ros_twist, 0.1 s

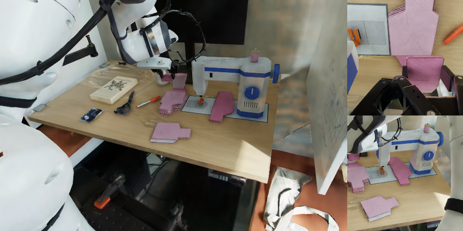R 712 250 151, 34 7 -94, -24 97 -1, 53. Camera -14 -303 610, 64 48 -60, 53 -84 -11

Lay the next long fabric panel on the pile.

twist: {linear: {x: -0.078, y: -0.015, z: -0.117}, angular: {x: -0.04, y: 0.18, z: -0.01}}
gripper: {position: 0.035}
